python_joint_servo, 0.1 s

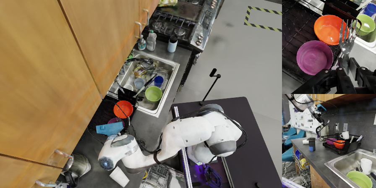R joints -48 1 51 -115 -42 100 -78, 143 516 388, 67 -13 -73, 0 -98 17, 17. Camera -182 421 1445, 45 -4 -89, -10 -99 0
arm.servo_j([-0.839, 0.015, 0.882, -2.003, -0.724, 1.746, -1.366])
arm.gripper.move(0.017)

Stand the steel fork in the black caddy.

arm.servo_j([-0.872, -0.057, 0.855, -2.087, -0.805, 1.758, -1.295])
arm.gripper.move(0.000)
